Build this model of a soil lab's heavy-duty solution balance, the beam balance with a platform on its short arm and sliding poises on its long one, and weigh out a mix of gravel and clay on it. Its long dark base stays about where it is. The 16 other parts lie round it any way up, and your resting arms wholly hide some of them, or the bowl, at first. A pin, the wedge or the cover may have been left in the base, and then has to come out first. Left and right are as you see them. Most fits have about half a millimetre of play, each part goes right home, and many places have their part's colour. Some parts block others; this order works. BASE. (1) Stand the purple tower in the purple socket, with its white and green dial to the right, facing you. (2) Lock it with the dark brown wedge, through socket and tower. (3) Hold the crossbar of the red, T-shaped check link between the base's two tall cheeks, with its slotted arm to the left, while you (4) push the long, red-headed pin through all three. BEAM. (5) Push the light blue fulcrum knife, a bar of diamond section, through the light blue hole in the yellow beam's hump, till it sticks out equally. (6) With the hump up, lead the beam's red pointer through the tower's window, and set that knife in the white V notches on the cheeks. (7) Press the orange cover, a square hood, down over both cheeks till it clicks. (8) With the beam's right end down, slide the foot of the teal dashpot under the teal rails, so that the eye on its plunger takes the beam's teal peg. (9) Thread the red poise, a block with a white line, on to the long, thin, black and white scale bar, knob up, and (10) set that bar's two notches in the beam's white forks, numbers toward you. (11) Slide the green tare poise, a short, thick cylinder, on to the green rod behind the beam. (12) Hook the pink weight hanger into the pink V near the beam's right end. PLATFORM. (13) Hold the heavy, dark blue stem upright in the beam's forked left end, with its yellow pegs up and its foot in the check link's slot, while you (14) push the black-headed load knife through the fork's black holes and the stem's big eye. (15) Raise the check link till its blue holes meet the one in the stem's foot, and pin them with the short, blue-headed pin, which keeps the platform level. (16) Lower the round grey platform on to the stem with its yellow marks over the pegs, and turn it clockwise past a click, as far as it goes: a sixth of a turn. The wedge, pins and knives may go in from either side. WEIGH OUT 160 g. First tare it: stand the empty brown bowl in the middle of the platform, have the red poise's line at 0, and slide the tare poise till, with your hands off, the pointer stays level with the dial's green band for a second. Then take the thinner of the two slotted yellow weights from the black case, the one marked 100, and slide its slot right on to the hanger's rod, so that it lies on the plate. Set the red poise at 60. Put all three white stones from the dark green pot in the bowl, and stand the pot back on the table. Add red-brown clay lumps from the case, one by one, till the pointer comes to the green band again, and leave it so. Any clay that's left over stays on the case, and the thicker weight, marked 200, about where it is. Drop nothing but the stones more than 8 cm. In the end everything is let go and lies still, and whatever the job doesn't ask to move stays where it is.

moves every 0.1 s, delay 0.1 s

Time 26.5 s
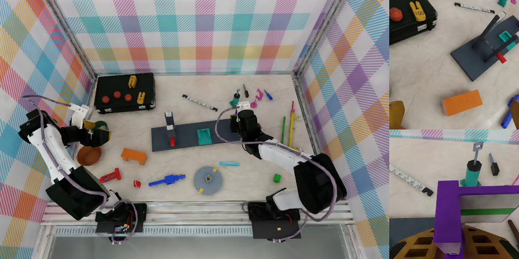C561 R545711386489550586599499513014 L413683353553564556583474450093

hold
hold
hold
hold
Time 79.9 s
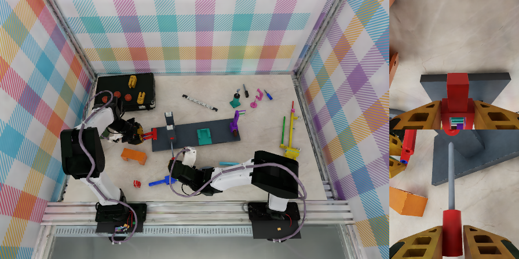C561 R476726337448556564579560511016 L440728368546588506489499599026

L516509510501498496490
L516508508500499496490
L514508507500499496490
L511507506499499497490
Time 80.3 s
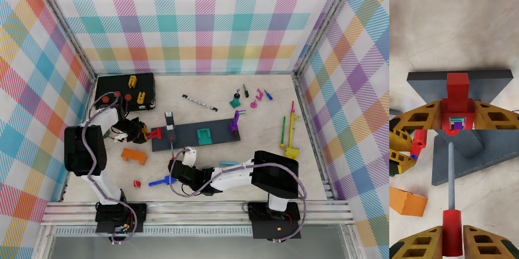C561 R476726337448556564579561511016 L445730370549587507488499599026

L511505505
L512504504
L512504505
L509504505
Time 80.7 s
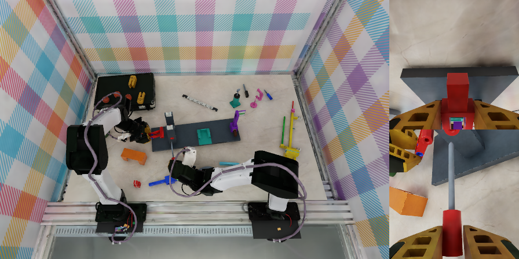C561 R476726337448556564579561511016 L448731370549587507488499599026

L505504505
L503504504
L502503504
L502503504
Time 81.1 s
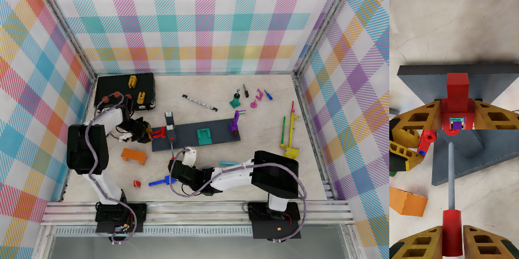C561 R476726337448556564579561511016 L449731371550587507487499599026

L503503504
L502502503
L502500503
L501499503
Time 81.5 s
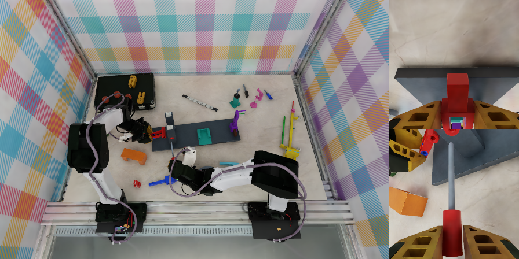C561 R476726337448556564579561511016 L449732371550586506487500599026

L501499502
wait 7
L502499501
L504499500
L506500500
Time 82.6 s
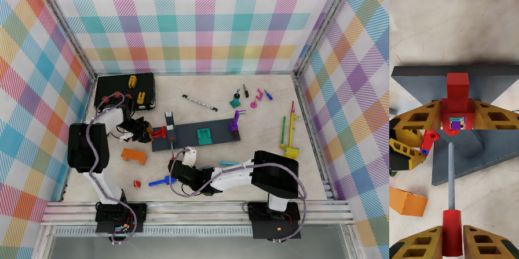C561 R476726337448556564579561511016 L450732371551586507487500599026

L507500501501499500490
L505500501
L502500501
hold
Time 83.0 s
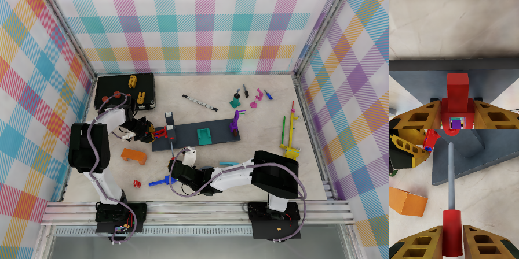C561 R476726337448556564579561511016 L452732372551586507487499599026

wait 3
L499500498
L499500498
L499500498
L499500498
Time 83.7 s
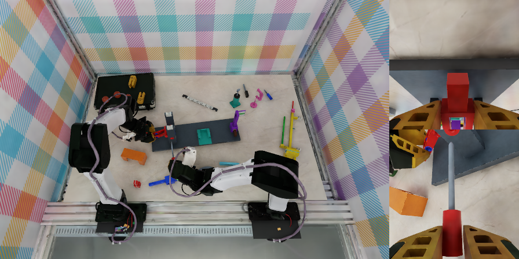C561 R476726337448556564579561511016 L452732372551586507487500599026

L499500499
hold
L499498500
L499498500
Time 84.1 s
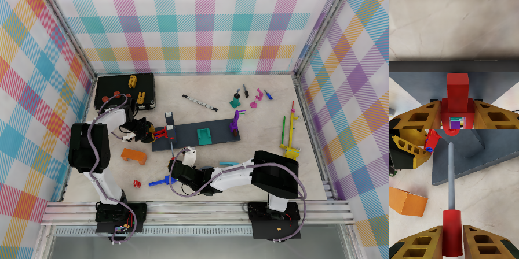C561 R476726337448556564579561511016 L452732372551586507486500599026

L498498500
L497497500
L497497500
L498497500
L499498499
L499498499
L499498499
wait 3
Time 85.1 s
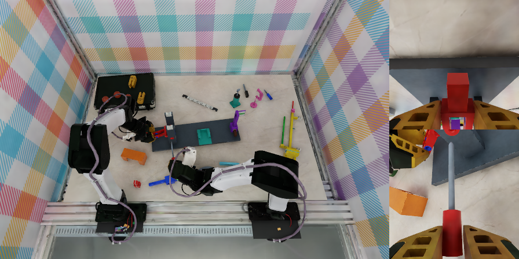C561 R476726337448556564579561511016 L452731372551586508487499599026

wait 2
L500500499
L501501499
L502501499
L503501499
L503501500
L503501500
L503501500
L503501500
L503501500
L503501500
L503501500
L503501500
L502500500
hold
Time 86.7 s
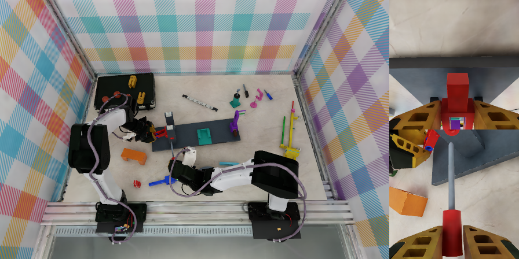C561 R476726337448556564579561511016 L453731372551586508486499599026

hold
L503500501
L505500501
L507500502
L508500502
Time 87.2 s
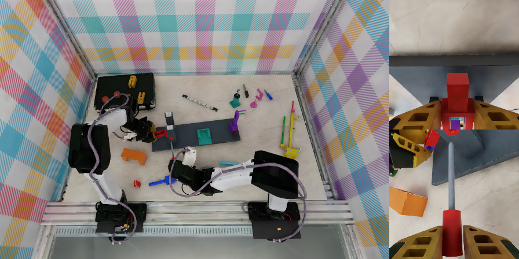C561 R476726337448556564579561511016 L454731372550586508486499599026

L508501502
L509501502
L509501502
L510501502
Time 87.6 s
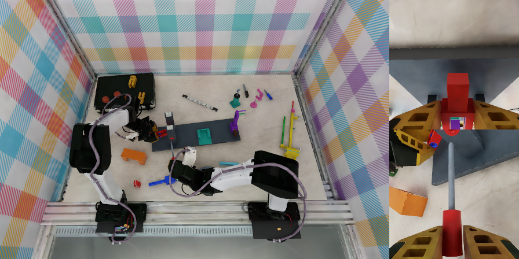C561 R476726337448556564579561511016 L456731372550586508486499599026

L507501502
L504501501
L502501501
L502501501
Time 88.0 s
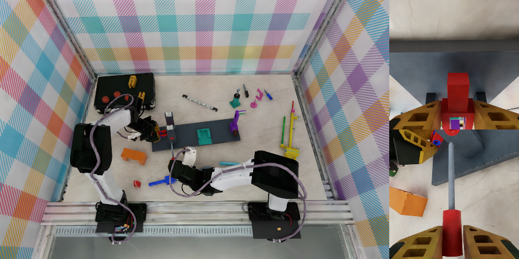C561 R476726337448556564579561511016 L458731373550586509486498599026

L502501501
L502501501
L502501501
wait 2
L499502500
L499502500
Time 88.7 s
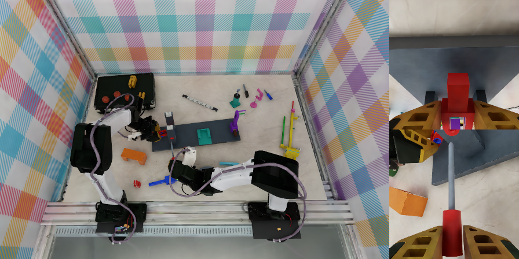C561 R476726337448556564579561511016 L458731373550586509486498599026

hold
hold
hold
hold
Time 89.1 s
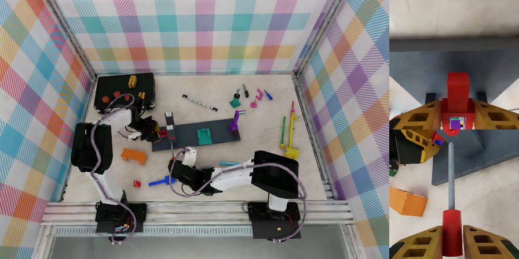C561 R476726337448556564579561511016 L458732373550586508486499599026

L499500500499499499490
L498500500
L498500500
L498500500
L498500500
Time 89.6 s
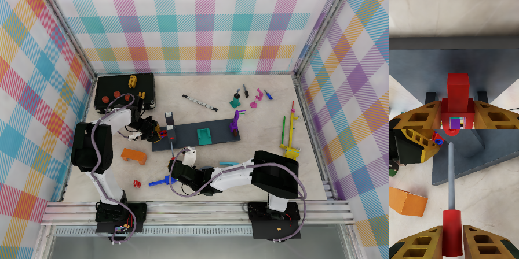C561 R476726337448556564579561511016 L459731373551586507486500599026

L497500500
L497500500
L498500500
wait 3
R500495500
R500490500
R500484500
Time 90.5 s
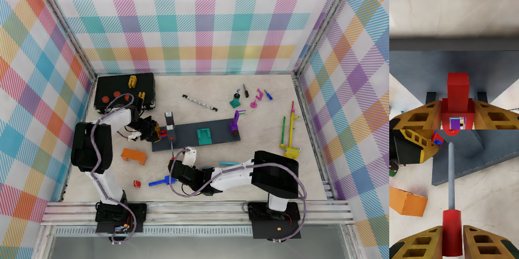C561 R476726337448556564579561511016 L458731373551586507486500599026

R500480500
R500479498500500501490
R499480497500501502490
R499490495500502503490
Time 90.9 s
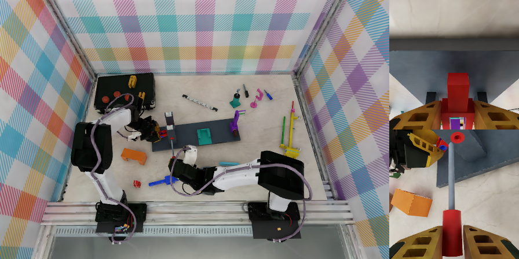C561 R477721337447555564578562511016 L458731373551586507486500599026

R500499493501502504490
R500508491501503505490
R501513491502503506490
R501512494501504505490
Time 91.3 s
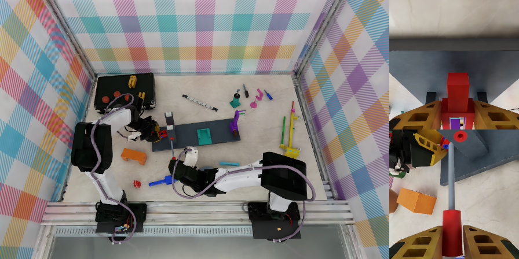C561 R477721335446554564576564511016 L458731373551586507486500599026

R499511502501504505490
R499512507501504504490
R500513508501503502490
R501512509
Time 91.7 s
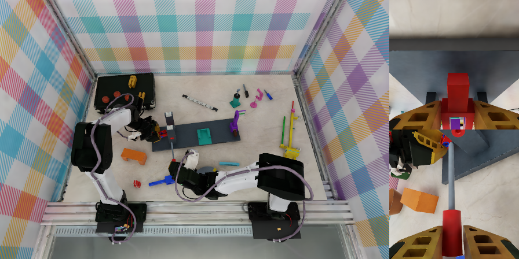C561 R476723334444550565573568510016 L458731373551586507486500599026

R500509511
R500508513
R500509513
R498509509
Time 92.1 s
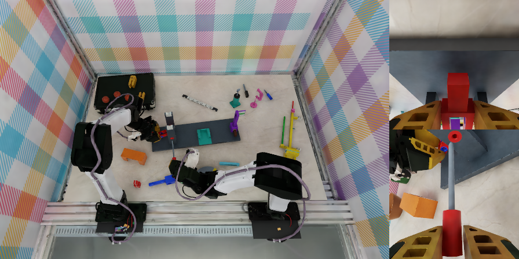C561 R477723337445549567572569509016 L458731373551586507486500599026

R497508505
R496508501
R495507501
R496507501
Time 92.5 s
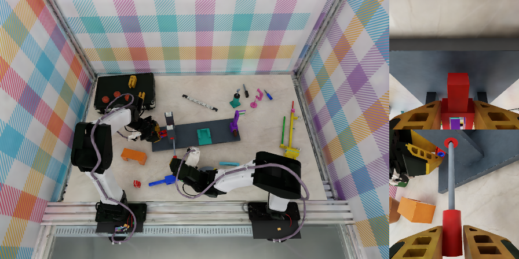C561 R477723338445549568572569508016 L458731373551586507486500599026

R496508501
R496506501
R497502501
R497498501
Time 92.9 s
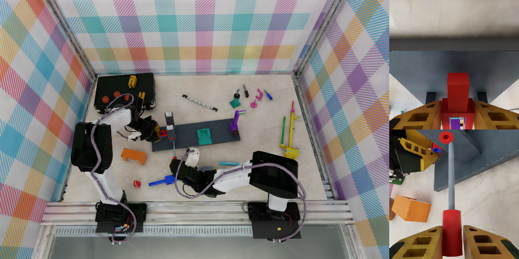C561 R477726338446551567573567509016 L458731373551586507486500599026

R497496501
R497497500
R498497500
R498498500
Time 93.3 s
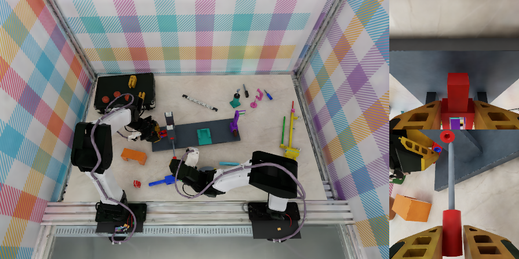C561 R476726339445550567573568509016 L458731373551586507486500599026

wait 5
R500501502
R500501504
R500501506
R499500508501499500490
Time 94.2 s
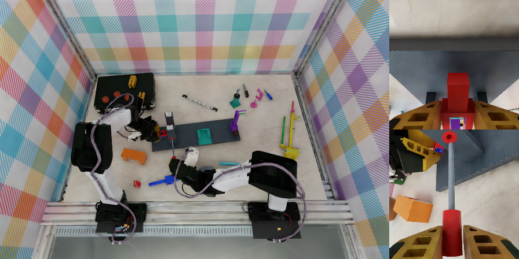C561 R476726339445550567573568509016 L458731373551586507486500599026

R499500506
R498500503
hold
hold
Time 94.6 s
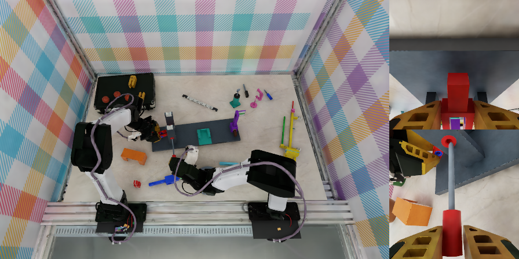C561 R476726341445550567573568510016 L458731373551586507486500599026

hold
hold
R500499502
R500499502
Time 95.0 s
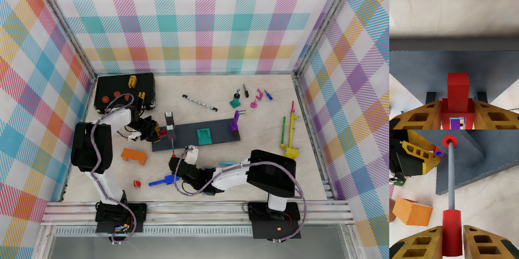C561 R476726341445549567573568510016 L458731373551586507486500599026

R500500503
R500500503
R500500503
R500500503
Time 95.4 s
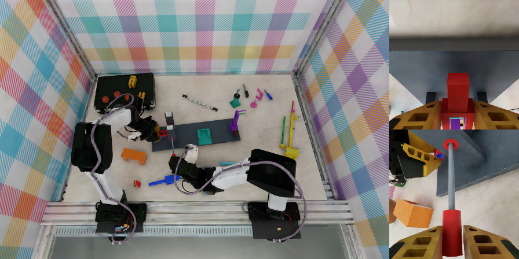C561 R476725342444549567573568510016 L458731373551586507486500599026

R500501502
R500501501
hold
hold
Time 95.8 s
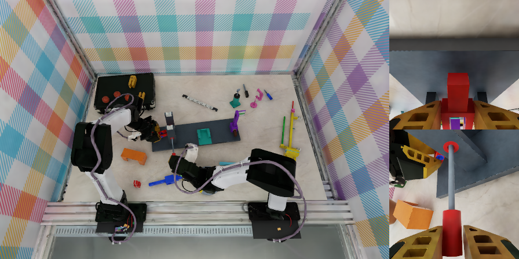C561 R475725342444549567573568510016 L458731373551586507486500599026

R500501502
R499500504
R499500506
R499500506
R499501506
R499501506
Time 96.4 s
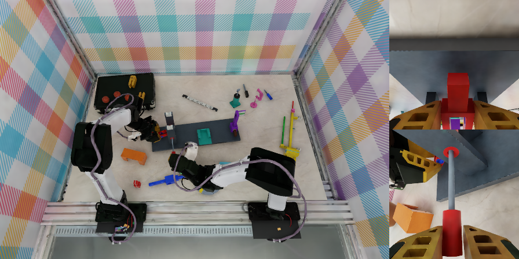C561 R475725344445549567573568510016 L458731373551586507486500599026

R499500507
R499500508
R499500505
R500500502
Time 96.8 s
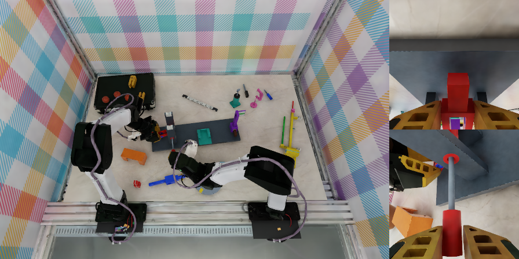C561 R475725347445549567573568510016 L458731373551586507486500599026

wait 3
R499501502
R499501505
R499500508
R498500510
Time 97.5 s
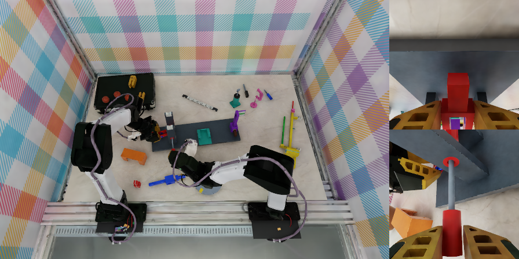C561 R475725348445550567573568510016 L458731373551586507486500599026

R498500510
R498500510
R498500510
R498500510
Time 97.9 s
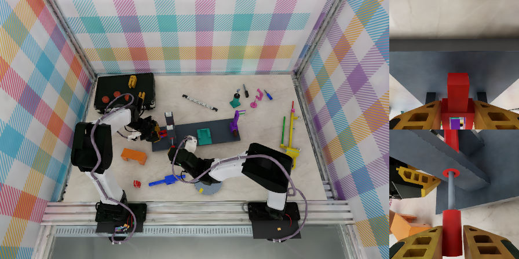C561 R474725351445550567573568510016 L458731373551586507486500599026

R498501510
R498501509
R498500509
R498500510
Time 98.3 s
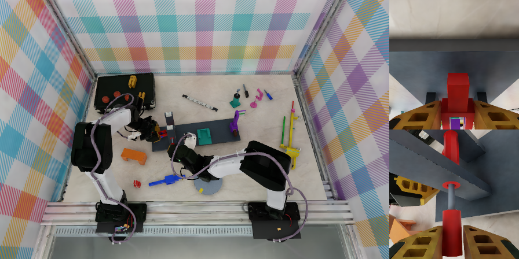C561 R474725355445550567573568510016 L458731373551586507486500599026

R498500510
R498500510
R499501506
R499501505
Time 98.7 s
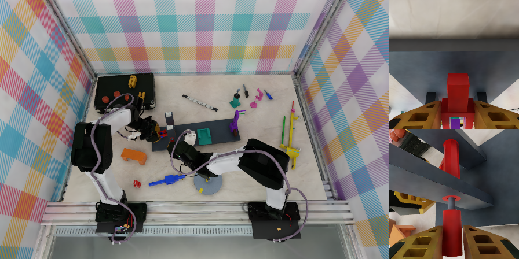C561 R473725358445550567573568510016 L458731373551586507486500599026

R499501506
R499500507
R499500508
R498501508
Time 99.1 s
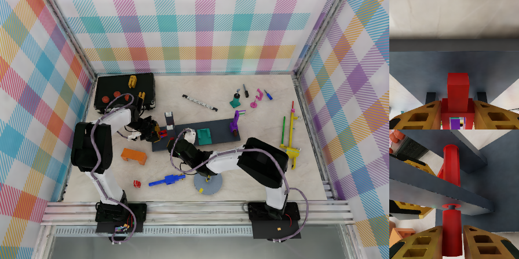C561 R473725360444549567573568510016 L458731373551586507486500599026

R498500508
R499500505
R499500504
R499500504
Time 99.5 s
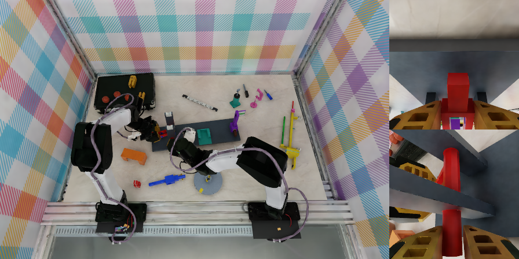C561 R473725361445550567573568510016 L458731373551586507486500599026

R499500504
R500500504
R500500504
R500500504
R500500504
R499500504
R499500504
R499500504
R500500504
R500500504
R500500503
R500500502
R500500502500500499517
R500500502500500499517
R500500502500500499514
R501504497
R502506494
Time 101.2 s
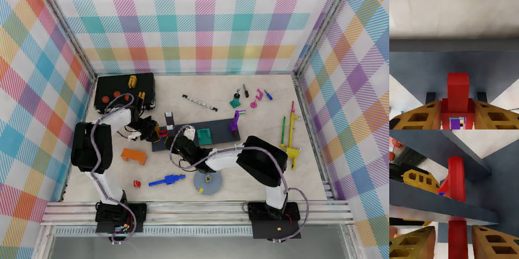C561 R472724363444549567572568511031 L458731373551586507486500599026

R502506494
R506503489
R510500484
R511500485
R513494483
R513486485
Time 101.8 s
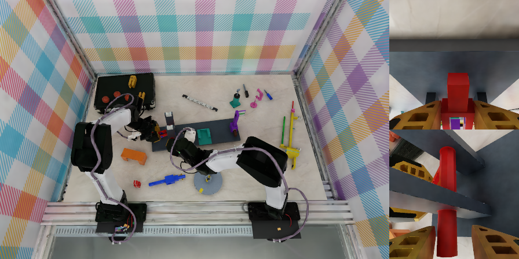C561 R474726361445551566574566510031 L458731373551586507486500599026

R513483485
R513485487
R513489488
R514492489500503500500
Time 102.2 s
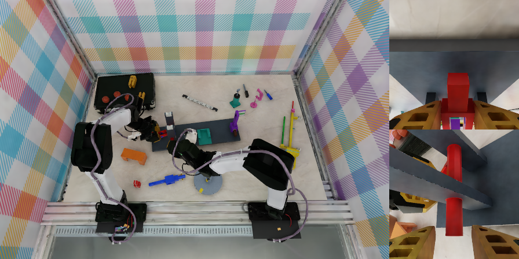C561 R475723357443550565573567512031 L458731373551586507486500599026

R515492490500504500500
R514490490500504500500
R513490492500504501500
R512492494500504501500
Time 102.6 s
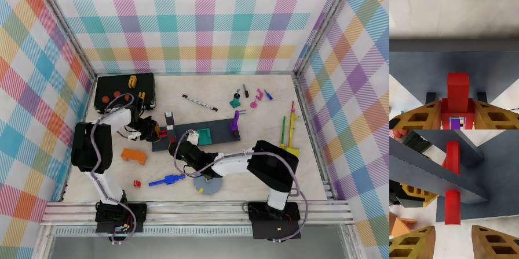C561 R476722355443550565573567512031 L458731373551586507486500599026

R511494496500504500500
R510496496500504500500
R510495496500503500500
R509494496500503501500
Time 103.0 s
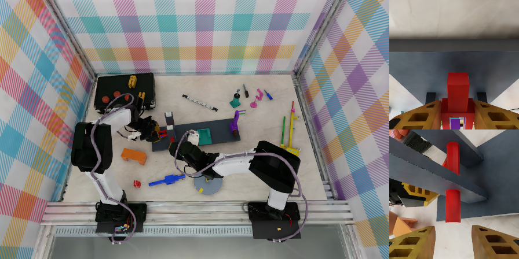C561 R477722355444551565574567511031 L458731373551586507486500599026

R508494498500503501500
R505496499
R503500500
R502503499
